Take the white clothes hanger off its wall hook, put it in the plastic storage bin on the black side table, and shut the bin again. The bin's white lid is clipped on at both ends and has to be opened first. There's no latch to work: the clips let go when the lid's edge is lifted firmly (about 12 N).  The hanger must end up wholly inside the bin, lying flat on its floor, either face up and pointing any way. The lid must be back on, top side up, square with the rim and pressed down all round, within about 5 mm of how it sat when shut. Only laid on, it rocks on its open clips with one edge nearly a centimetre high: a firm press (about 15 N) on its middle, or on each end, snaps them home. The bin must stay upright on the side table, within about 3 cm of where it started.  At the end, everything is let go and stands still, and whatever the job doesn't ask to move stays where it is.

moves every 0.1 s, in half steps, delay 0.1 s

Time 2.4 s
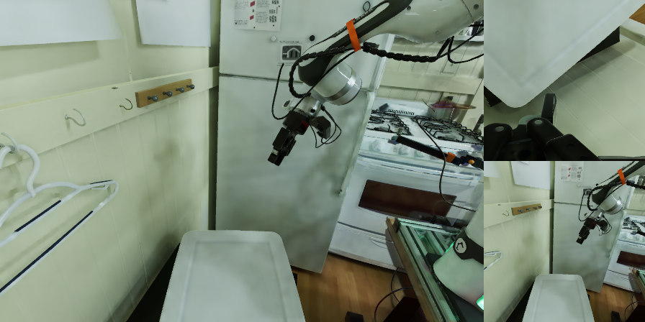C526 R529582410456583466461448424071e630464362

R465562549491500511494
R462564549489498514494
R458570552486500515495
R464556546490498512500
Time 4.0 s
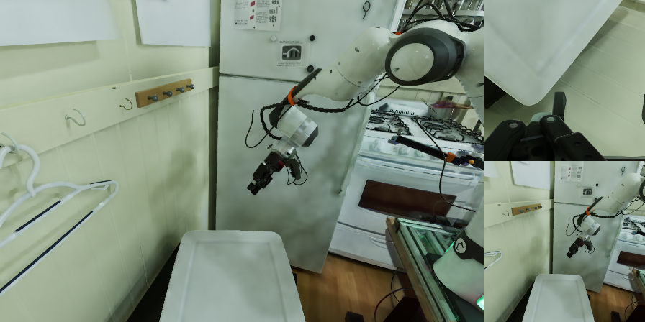C526 R516622430441565453469427439058e596496386

R458564547489500517495
R456566548488502519495
R451570552487502520495
R458556544489502517500
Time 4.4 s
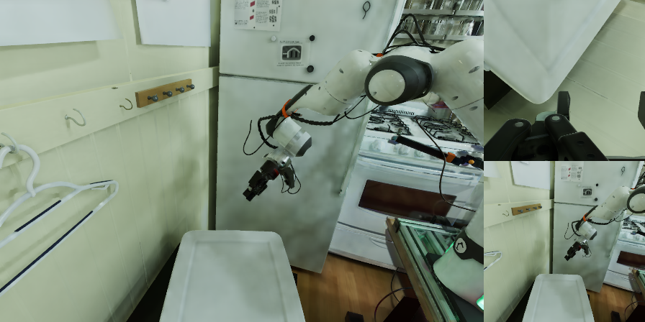C526 R513631434438560450471423443053e594507393

R460562545489500517500
R458566547488500519500
R455572549487502520500
R462558542489502517500
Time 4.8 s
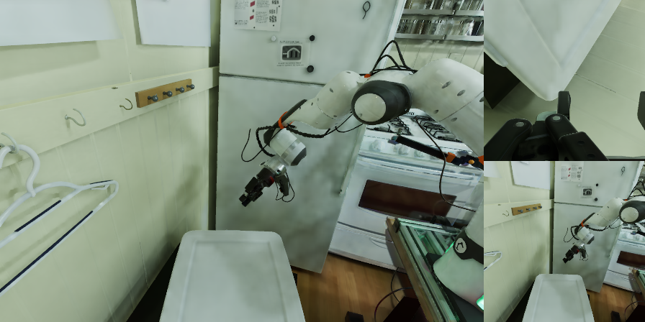C526 R509643440434554447475419448053e593522400

R465566537489502514500
R466570531490502512500
R463578529489502514500
R468584520490502512500
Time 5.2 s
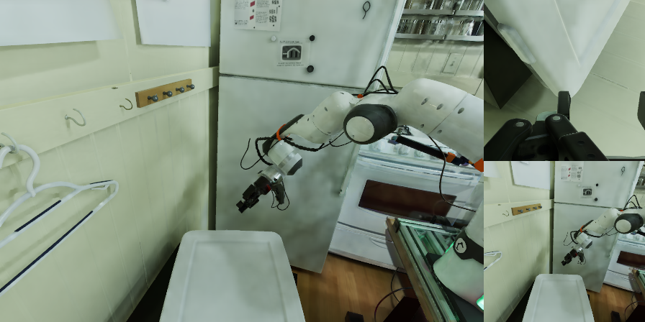C526 R506654443432549446479416450053e594537405

R474582515491502511500
R477572509493504507500
R477556509493504507500
R478532512496502507500
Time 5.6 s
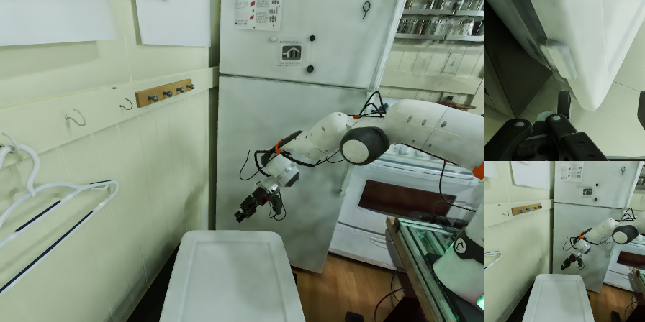C526 R505666443431546445481414452053e596552407

R480522513496502507500
R483516513497504505500
R486516510497504505500
R487514509495504504500
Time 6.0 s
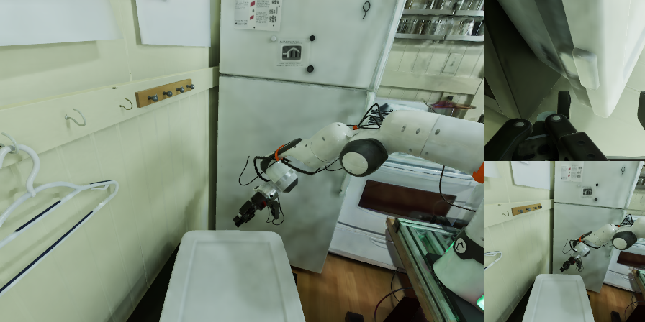C526 R504673443430545445482414453053e598561406

R489514510495504504500
R489514510495504504500
R489514510497504505500
R489510510
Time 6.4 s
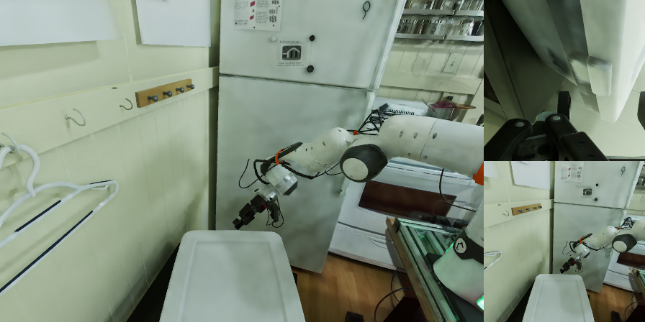C526 R504676442430545444482414453053e599565406

R489504510
R490498512
R490494512
R490492512
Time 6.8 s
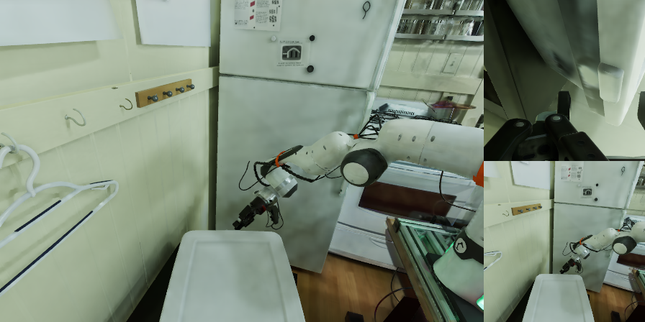C526 R504678442430544444482414453053e600568405

R490492512
R494494510
R496498507
hold
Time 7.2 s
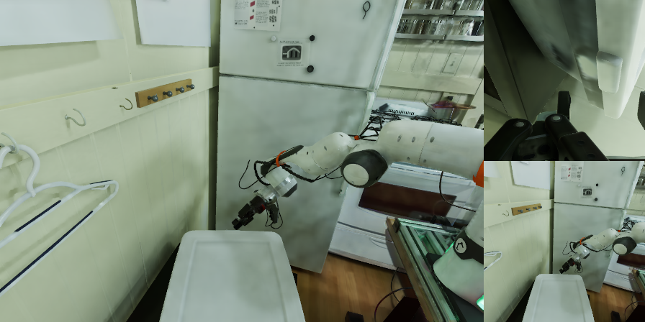C526 R503677443429544445482413454053e601569405

hold
hold
R499496497
R501496498
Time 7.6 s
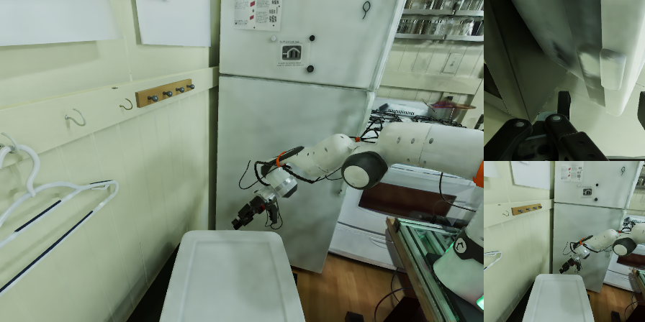C526 R502677444428543445483413454053e602570405

R501496498
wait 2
R501500487
R500504474
R500506460
R501506446
R502502444
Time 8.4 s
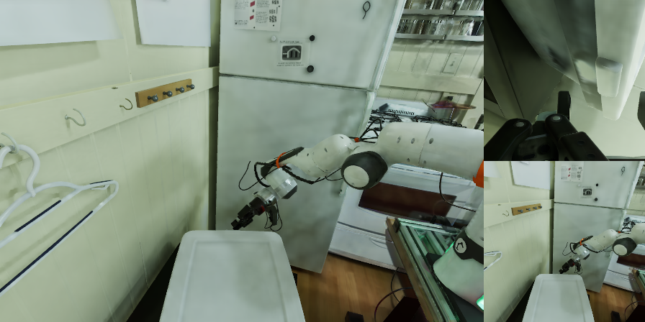C526 R502678442428542445483412456053e601570405

R504498448507498497500
R506494464507500497500
R508490477508500495500
R508472479506500499491
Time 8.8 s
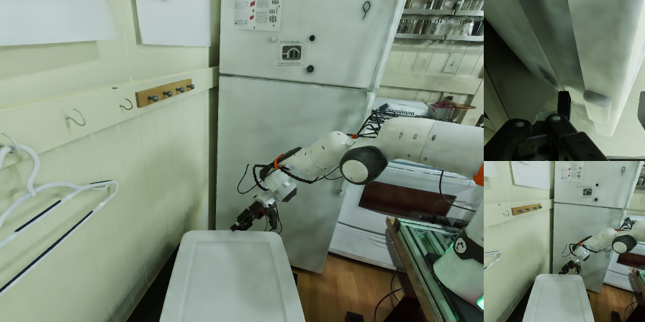C526 R501678436428541444484411457053e599566404

R507458481504500500491
R506430475497494505488
R506406468489488510495
R502382459480480516493
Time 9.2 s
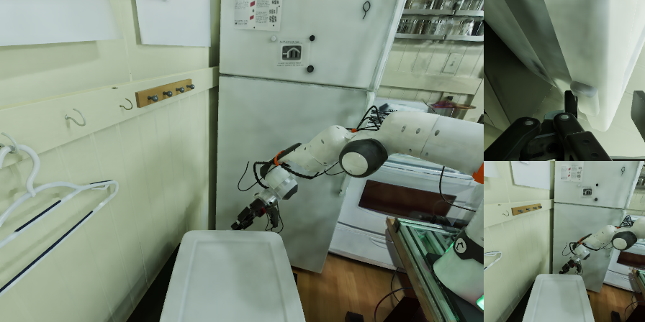C526 R502675437428541445483412457042e598561405

R496356446472472522500
R497366437472472522500
R503402428473474516500
R503446436483480508500
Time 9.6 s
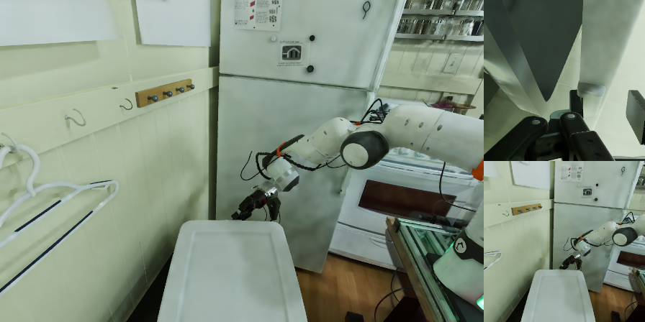C526 R501659435429527435496406465037e599556408

R504474446489486502500
R505486458493488500500
R507490467496490500500
R506492471497492498500
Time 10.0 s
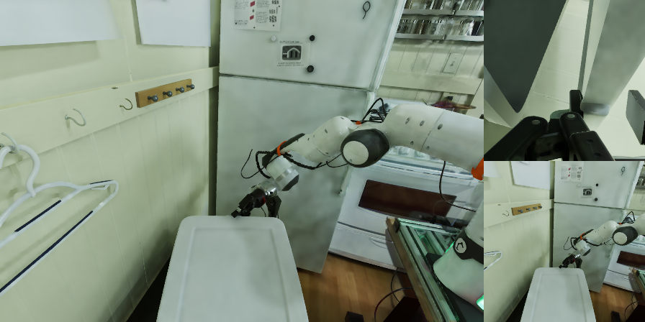C526 R501654431430522431500405470037e599556408

R508494472497492498500
R505494477498494499500
R505494484
R506494490
